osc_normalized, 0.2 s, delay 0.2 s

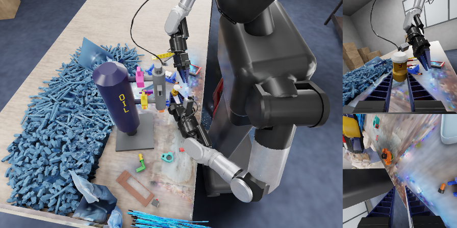R 166 -248 82, -12 72 -69, 43 -59 -69, 26. L 234 -114 152, 27 -95 12, -92 -30 -25, 34. Camera 278 469 887, -3 -53 -85, -100 5 0

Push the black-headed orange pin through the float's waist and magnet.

[-0.023, -0.063, -0.063, -0.066, -0.097, -0.030, 0.52, 0.000, 0.000, 0.000, 0.000, 0.000, 0.000, 1.00]
